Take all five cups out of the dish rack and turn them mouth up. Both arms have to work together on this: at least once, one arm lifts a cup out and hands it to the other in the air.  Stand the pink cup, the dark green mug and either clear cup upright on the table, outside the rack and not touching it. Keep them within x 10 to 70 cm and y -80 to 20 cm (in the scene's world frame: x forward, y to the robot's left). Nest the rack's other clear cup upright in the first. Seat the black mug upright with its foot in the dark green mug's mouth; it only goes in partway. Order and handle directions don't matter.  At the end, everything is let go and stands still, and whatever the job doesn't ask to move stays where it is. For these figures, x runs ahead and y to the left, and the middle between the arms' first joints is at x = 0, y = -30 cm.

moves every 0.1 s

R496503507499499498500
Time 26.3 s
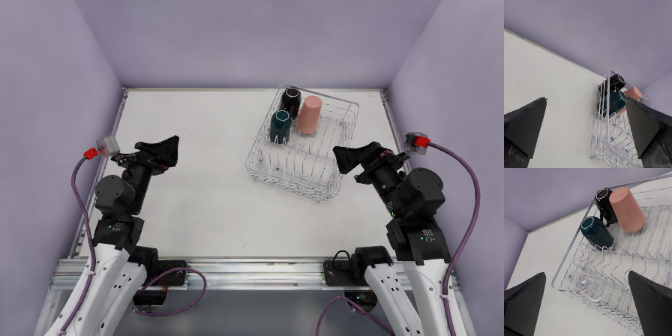C560 R559638344475509596582555515089 L438643352514490599575436483089

R492507513498499495500
R485512524495498491500
R481513533496497487500
R481508538498498485500
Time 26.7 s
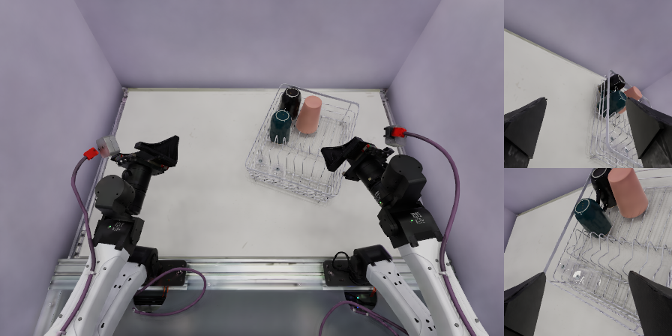C560 R553648350472524593585551513089 L438643352514490599575436483089

R483499541501499485500
R482488542505498485500
R481483543506498486500
R486480535508499489500
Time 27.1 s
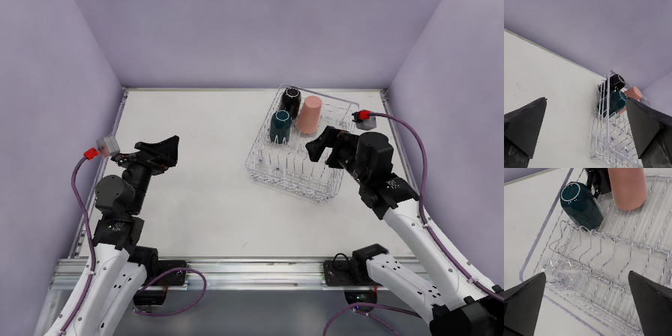C560 R546656361472538588591539512089 L438643352514490599575436483089

R486482535507498489500
R484483536506498489500
R479487543505497487500
R482488536505497490500
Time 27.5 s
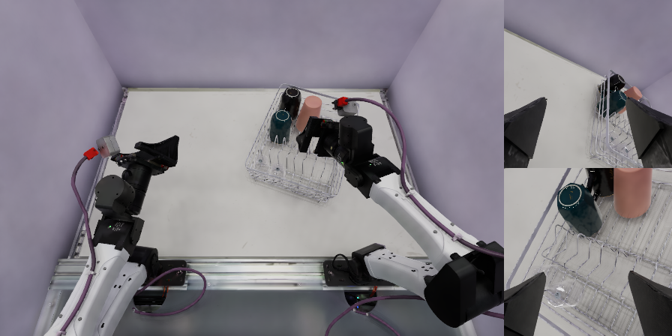C560 R540659370474544586595528514089 L438643352514490599575436483089

R483490535504497489500
R483489536504497489500
R477489542503496487500
R481492534502496489500
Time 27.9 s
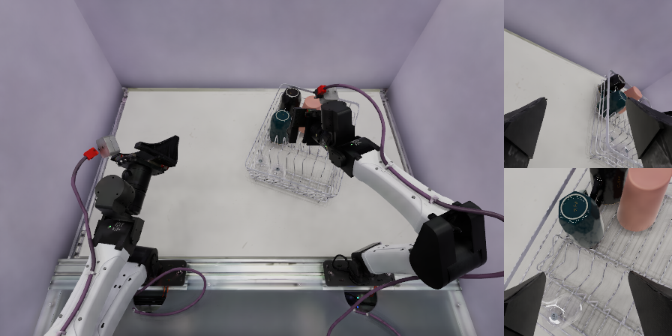C560 R535661379475548584596520517089 L438643352514490599575436483089

R484496530501497488500
R487496526500497489500
R486494526500498489500
R487495523500498491500
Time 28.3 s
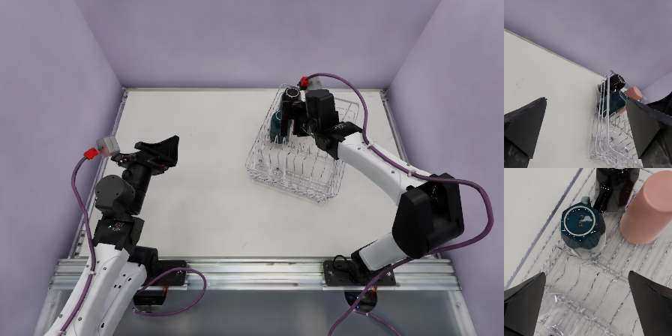C560 R529665388477554581597511520089 L438643352514490599575436483089

R491496518500498492500
R493494514501498493500
R494492513502499494500
R494491511502499495500
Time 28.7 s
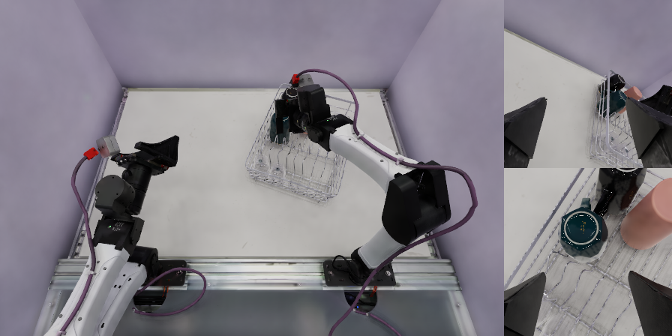C560 R527667392479558579597506522089 L438643352514490599575436483089

R493490511502499495500
R493490511502499495500
R493490512502499495500
R494490510502499496500
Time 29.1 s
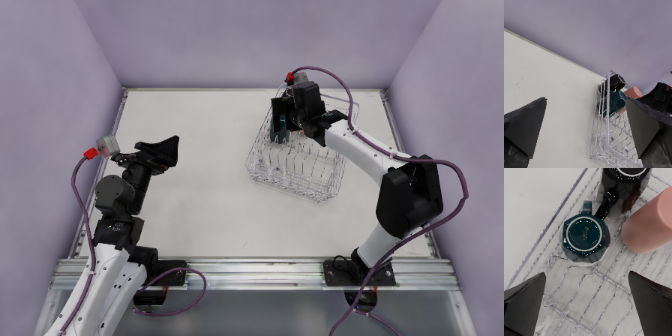C560 R526668394480559578597503523089 L438643352514490599575436483089

R496490508502499497500
R498488505503499498500
R498487504503500498500
R498486505504500499500
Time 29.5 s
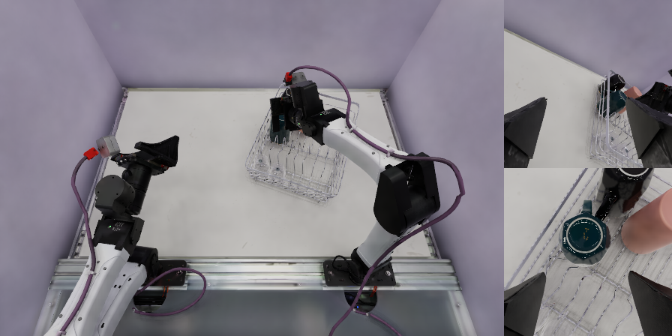C560 R526668395481560577597502523089 L438643352514490599575436483089

R498486505504500499500
R497487505504500499500
R498491503
R499495501
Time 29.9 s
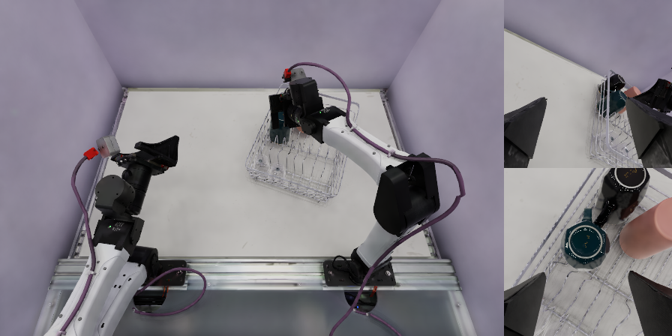C560 R525665396481558579597500523089 L438643352514490599575436483089

hold
hold
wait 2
R499506504
R497512508
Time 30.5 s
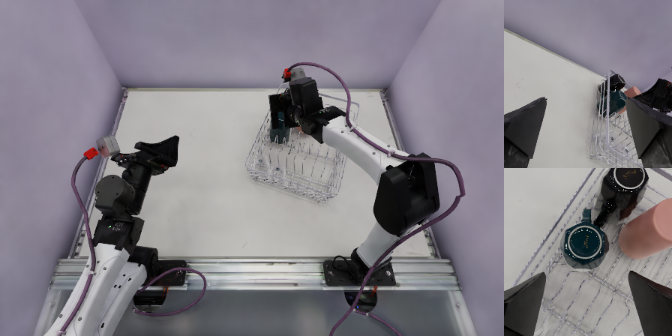C560 R525665396482558579597499523089 L438643352514490599575436483089

R494524516
R492532522
R493529522
R495523521
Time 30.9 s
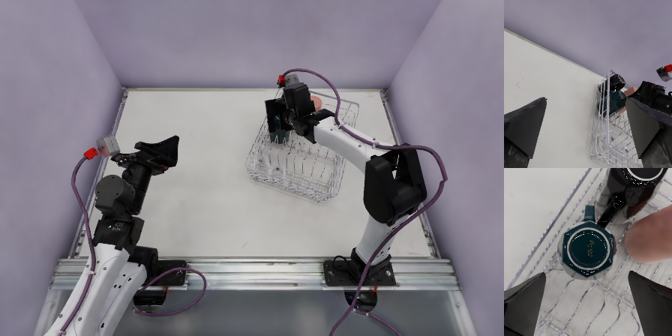C560 R523676400483561577597498523089 L438643352514490599575436483089

R496514520503500503500
R495509519504499503500
R495510517503499503500
R496508515503499503500
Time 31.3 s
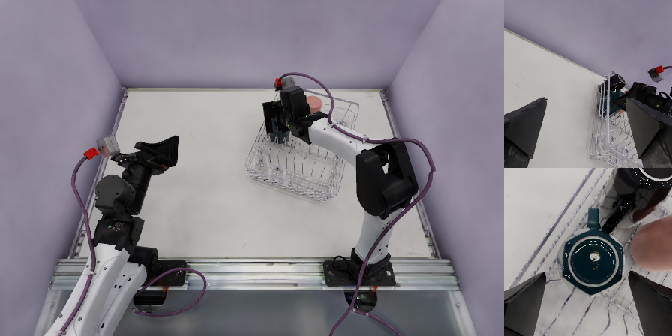C560 R522680402483561577597498523089 L438643352514490599575436483089

R498503513503499503500
R498501512503500503500
R499502512503500503500
R499504513503500503500
